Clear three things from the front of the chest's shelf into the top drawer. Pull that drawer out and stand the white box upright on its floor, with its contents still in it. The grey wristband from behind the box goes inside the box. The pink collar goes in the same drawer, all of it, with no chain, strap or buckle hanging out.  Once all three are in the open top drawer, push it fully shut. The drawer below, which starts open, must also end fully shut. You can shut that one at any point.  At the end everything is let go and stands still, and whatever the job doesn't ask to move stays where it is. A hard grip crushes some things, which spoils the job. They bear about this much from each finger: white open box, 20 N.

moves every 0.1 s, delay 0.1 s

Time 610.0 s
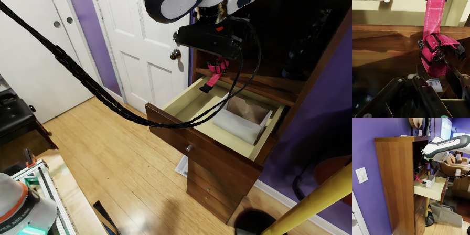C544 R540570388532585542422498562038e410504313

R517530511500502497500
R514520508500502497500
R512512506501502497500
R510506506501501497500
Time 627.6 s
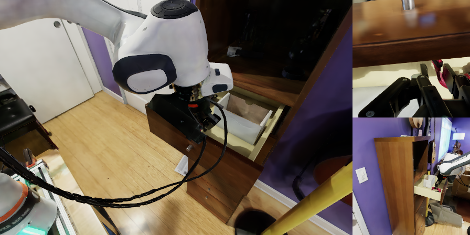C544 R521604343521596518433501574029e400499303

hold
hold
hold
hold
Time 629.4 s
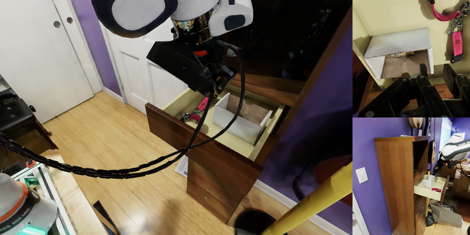C544 R529571348532592525439500579029e393498300

R542495522504505493507
R549494526505505491505
R541496522504504493500
R543495524504504492500
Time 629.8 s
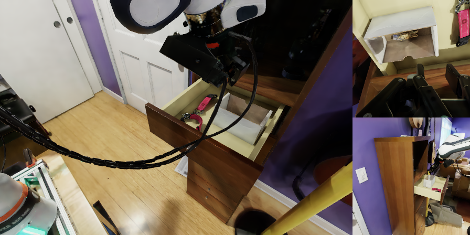C544 R536568352537589527441500581037e398499302

R545493525505504492500
R549490528505504491500
R540493523504503492500
R542494524504503492507
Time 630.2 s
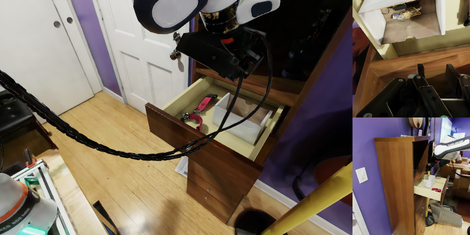C544 R546566358542586530443500582036e405501306

R545494525505503492507
R550492527505504491505
R542494522504503492500
R544497523503503492500
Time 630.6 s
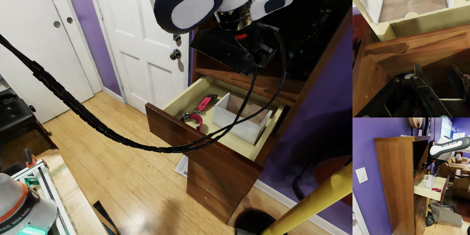C544 R556565364547582532444499583043e411504309

R546498525504503492500
R550497527504503492500
R543498523503502493500
R542499521503502494500
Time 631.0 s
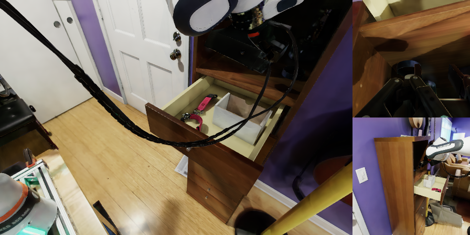C544 R567564371552578535445500583043e420509314

R539499518503502494500
R537498517503502494500
R533498515502502495500
R528498512502502495500
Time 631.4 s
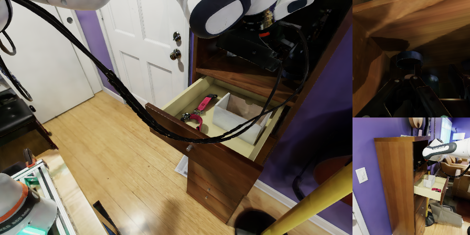C544 R575565375554576536445500583043e427515317

R525498511502502496500
R521498509501502497500
R520498509501502497500
R518499508
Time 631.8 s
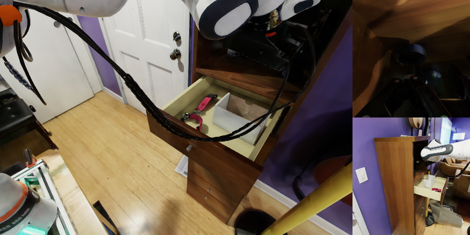C544 R579565378555575536445500584043e431518318

R517499508
R516500507
R513500506
R510500504
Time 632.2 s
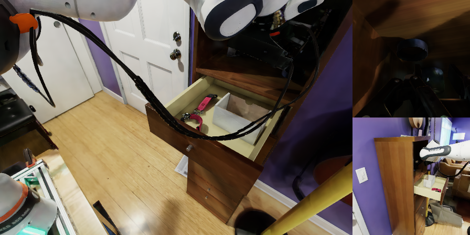C544 R583565379556574537445500584043e434521320

R507499503
R505499502
R504499502
R504500501
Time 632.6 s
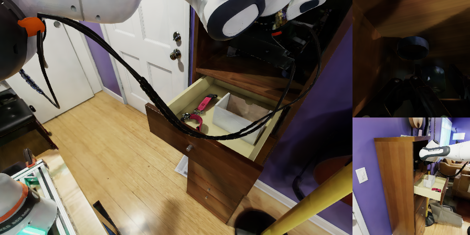C544 R584565380557574537446500584043e435523320

R503501501
R502501500
hold
hold
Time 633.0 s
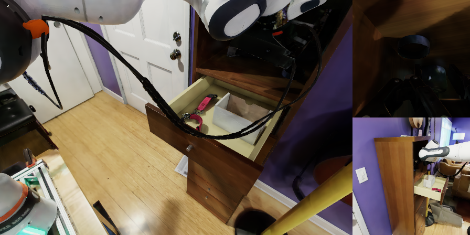C544 R585565380557574536446500584043e436524320

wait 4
R505506505
R512512509
R520520515
R528526519
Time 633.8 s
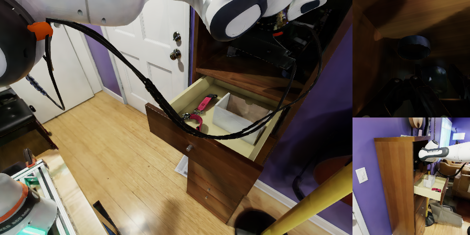C544 R586566381557574536446500584043e437525321

R528529519
R527530518
R521527514
R516523510
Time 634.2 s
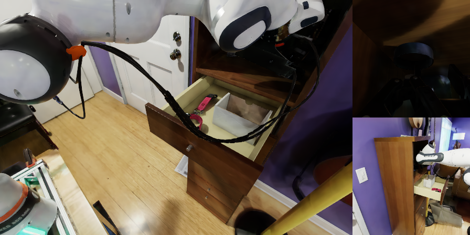C544 R592575385556575535447500585043e443534324

R511514507
R507505504
R505500503
R504497502
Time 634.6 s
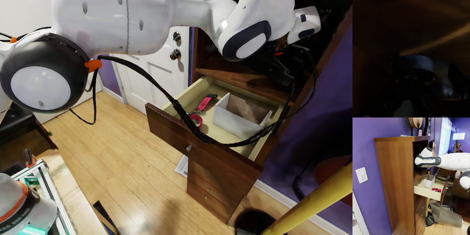C544 R595581387556575535446501584043e446540325

R504497502501500499487
R504499501501500499487
R503500501501500499460
R503500501501500499469
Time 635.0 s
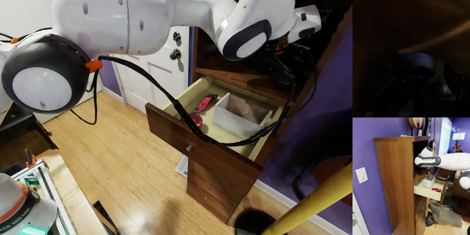C544 R595580387557575535446501584031e446540325

R503500501501500499470
R503499500501500499478
R502499500501500499487
R502500500501500499494
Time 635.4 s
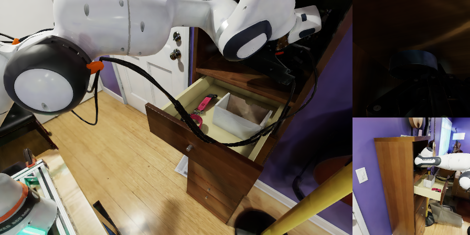C544 R595581388557574536446500584006e447541325

R501500500501500499494
R501499501500500499494
hold
hold
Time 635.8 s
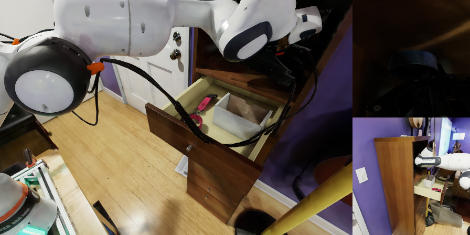C544 R595581387557574536447500585006e447541325

hold
hold
R496492499
R492485498
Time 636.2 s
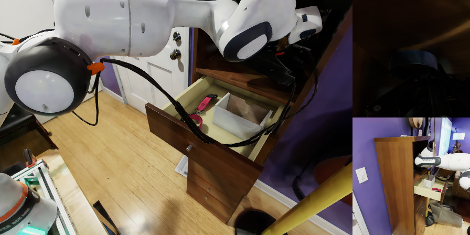C544 R596580387557574536447500585006e447541325

R488478496
R483473495
R484479494
R484488494
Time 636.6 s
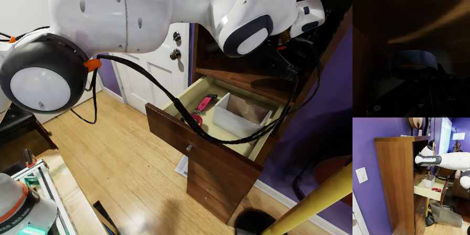C544 R596575388559572537447501585006e446540325

R485498494499500503494
R486503495498500504494
R487504495498500503494
R488502495498500503494
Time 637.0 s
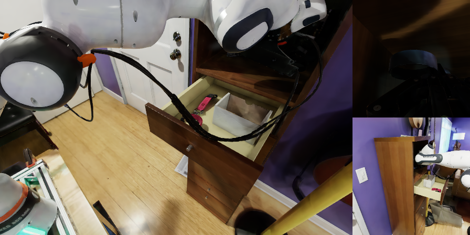C544 R595572387559572537447501585006e445538324

R489502495499500503494
R491504495499500503494
R493508495499500503494
R496510497
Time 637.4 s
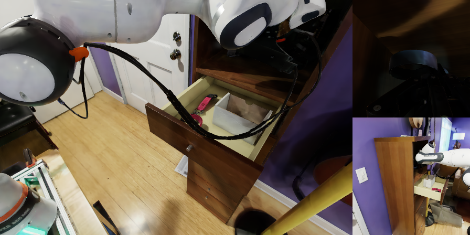C544 R593571387558572537447500585006e443535324

R498508499
R500505500
hold
R502499501
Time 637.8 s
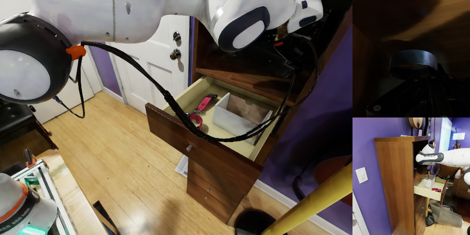C544 R591573386557574536447500585006e443533324

R502498501
R502498501
R502498501
R502498501
R502498501
R502498501
R502499501
R502500501
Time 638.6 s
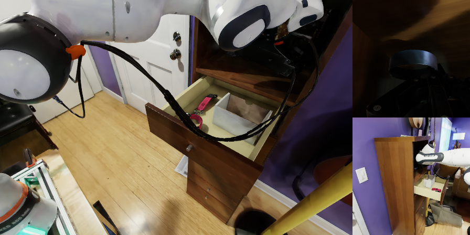C544 R591573386557574536447500585006e443533324

R502501501
R502502501
R502502501
R492501492498498502494
R481501483497496504494
R470499474496494506494
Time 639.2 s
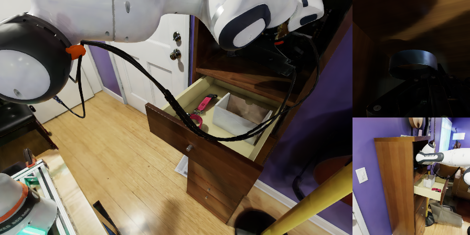C544 R591573386556575536446501584006e442533323

R460497466495493508494
R451495462494493510494
R455496472496494508494
R452498474496494508494
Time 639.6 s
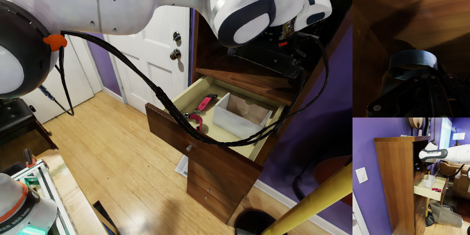C544 R587573378551579534442502581006e440528321

R450501474496494508494
R446503471496494509494
R454502476497495507494
R453502474496495507494
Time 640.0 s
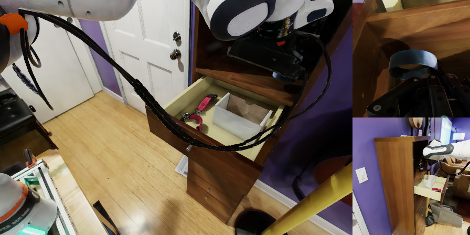C544 R577572369543584533437502578006e433520316

R450503473496495508494
R447504470495496508494
R455503475495497506494
R454505473494497506494
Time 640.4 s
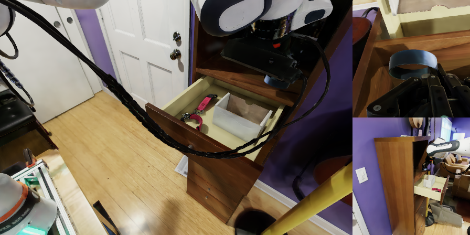C544 R567572362536588531434500575006e427514313

R452509471494497506494
R450513468493497507494
R458526472494497505494
R465537479495498504494
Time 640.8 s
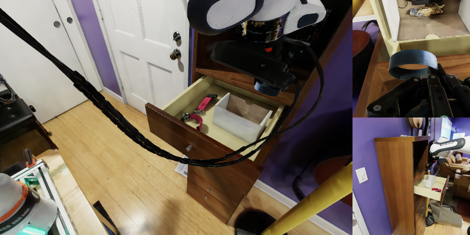C544 R558574355530591528432499574006e422510310

R474536487496498502494
R482541493497499500494
R489542496
R492543499
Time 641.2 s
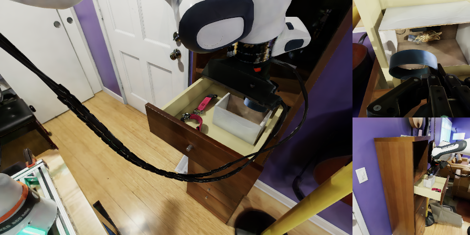C544 R553584350525593526431498573006e420508309

R494544502
R495539505
R496534506
R497522506
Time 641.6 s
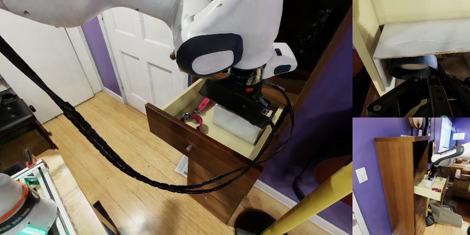C544 R552596349525594525431499573006e421509309

R497513505
R496506505
R496503505
R496503505500500497514
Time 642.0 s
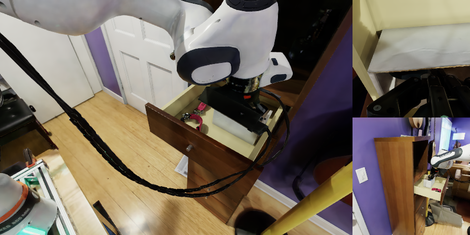C544 R552600349525594525431499573006e422510310

R496503505500500497510
R495503504500500498510
R494501502
R495498499
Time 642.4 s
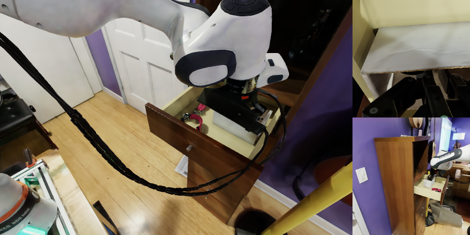C544 R552601351527593525431500573016e422510310

R496496498
R497496497
R499498498
hold
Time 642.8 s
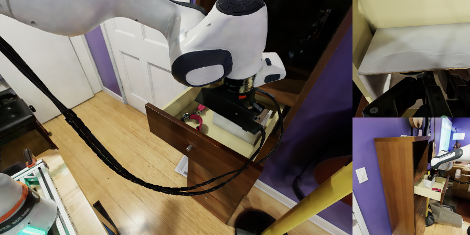C544 R551600351527593525431500573016e421509310

R501502499
R501502499
R502488499
R502473500
R499452498
R495436496
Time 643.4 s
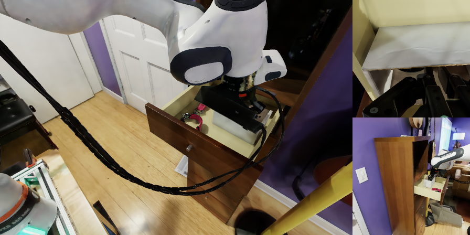C544 R551597351528593525431501572016e419508309

R488437491
R483445486
R486467488500501503500
R490485491500501503500
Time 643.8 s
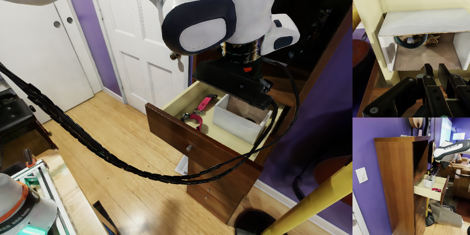C544 R549580349529592526430502572016e414505307

R495498495499501504500
R496504498499501504500
R497504499499501503500
R498503499499501503500
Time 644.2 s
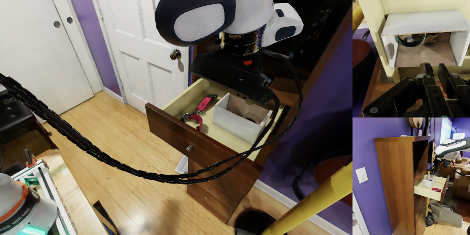C544 R547577347529592526430501572016e412504306

R499502499
hold
R502500501
R503499502
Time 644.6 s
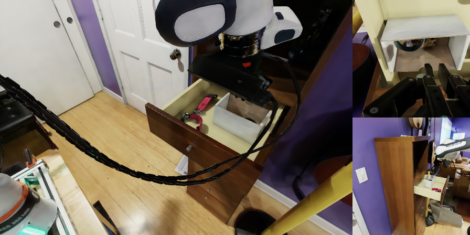C544 R546578346527593525431500572016e412504306

R504498502
R504499502
R504499501
R503500500
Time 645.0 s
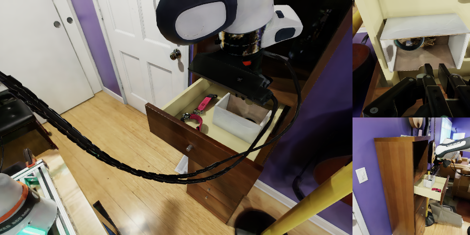C544 R546577347527593525431500573016e412504306

hold
hold
hold
hold
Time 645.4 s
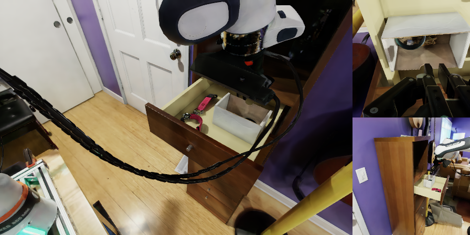C544 R547578347527593525431500573016e412504306

hold
R489500491499499499500
R480500483
R469501473498498498500
R458500467497497498500
R452499463497495497500
R449499462497495496500
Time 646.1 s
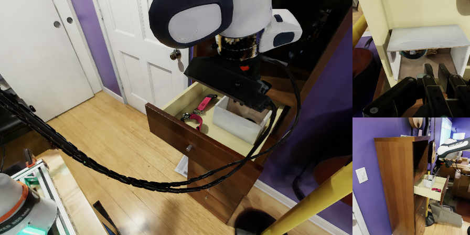C544 R543578341526594522431502572016e408502304

R448500462497495495500
R449501462497495494500
R460502473498495494500
R461502474498495494500
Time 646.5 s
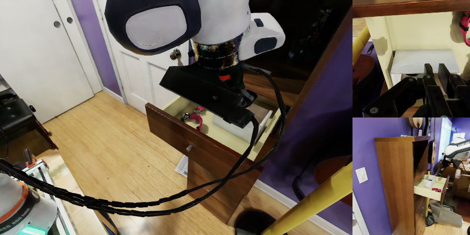C544 R533577331526594520429504571016e398499300

R461503473498495494500
R458503468497495494500
R466503475498496494500
R464504474498496494500
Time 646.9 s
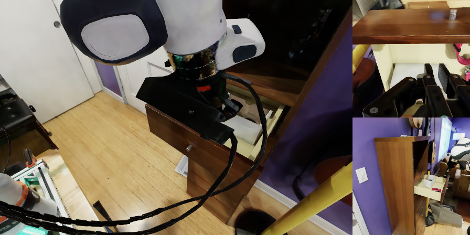C544 R522578322527594519427507568016e387497296

R462507473498495494500
R459509470497495494500
R466523476497495494500
R474535485498496494500
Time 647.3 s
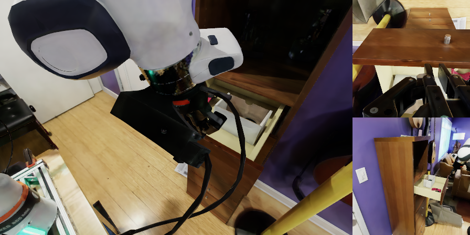C544 R515579316527595518426509567016e379497293

R483538493499496495500
R495539504499497496500
R505535512499497496500
R514525520500498496500
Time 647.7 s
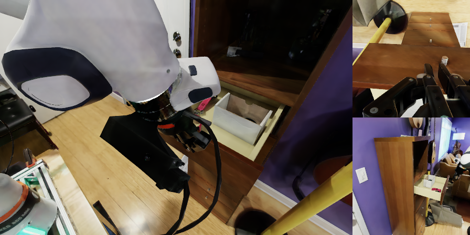C544 R510588312529594516425511565016e376497292

R519517525500498496500
R525510532501498495500
R532504537502499493500
R529501533503499493500
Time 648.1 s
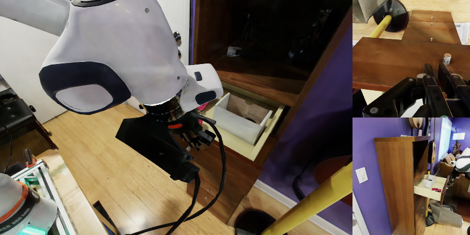C544 R514593318530594516424514563016e382497294

R533501538503500492500
R536501541504500491500
R537501542504500491500
R539500544504499490500
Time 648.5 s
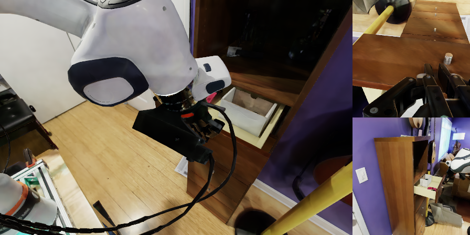C544 R521593326534592518424516563016e388497296

R540500546504499490500
R539500544504499490500
R540499545504499490500
R540499545504500490500
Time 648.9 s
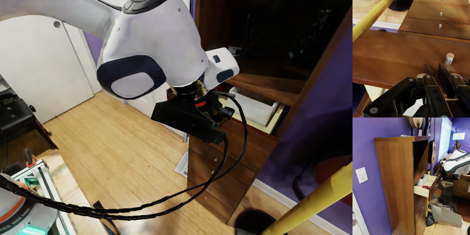C544 R530594337540589520424520562016e396498300

R539499543503500490500
R539499544504500490500
R539498543504500490500
R534498538504500491500
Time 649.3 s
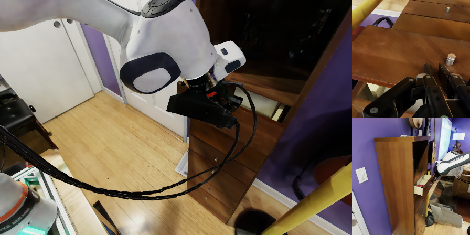C544 R539594348546586522425525561016e403501305

R529498532503500493500
R525498527503500495500
R521498523503501496500
R520498521503501496500
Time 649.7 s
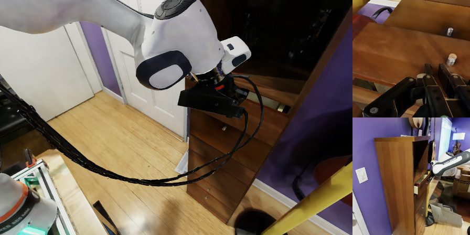C544 R545594355549584523425527561016e409503308

R518498519502501497500
R516498517502501497500
R515498515502501497500
R513498514501501497500
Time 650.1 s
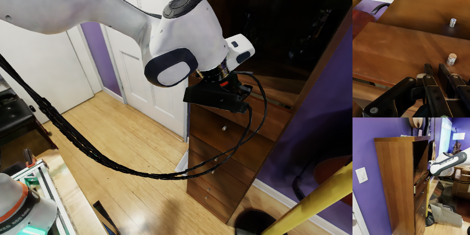C544 R549594359550583524426527561016e412505311

R513498512
R512498512
R511498511
R509498508
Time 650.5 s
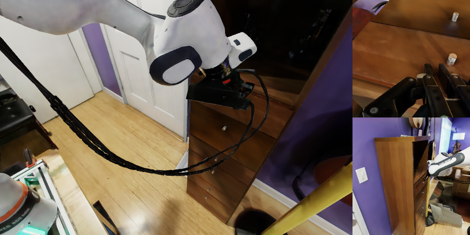C544 R551594362550583524426527561016e414506312

R507498506
R506497505
R506497505
R506497505
R506497505
R506497505
R506497505
R506497505
R506497505
R506497505
R506497505
R506497505
R498494496
R490491487
R484483483501500498523
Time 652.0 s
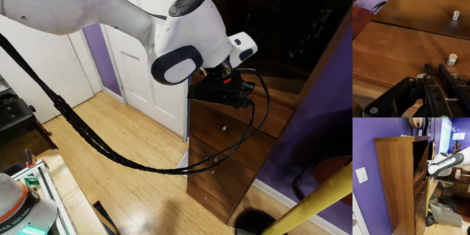C544 R552594363550583524426527562016e415506312

R478476479501500498523
R472472476501500499540
R466471475500499500531
R462473474500499501540
